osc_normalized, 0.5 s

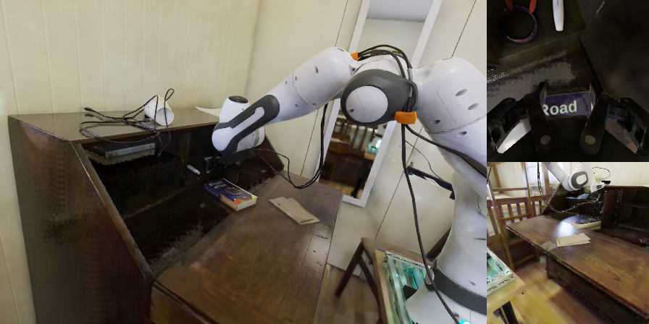R 753 -234 53, 28 -27 -92, -41 -90 14, 64. Camera 341 583 428, 32 -89 -32, -91 -39 17

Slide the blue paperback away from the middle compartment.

[0.004, -0.003, -0.003, -0.005, -0.005, -0.002, -0.46]
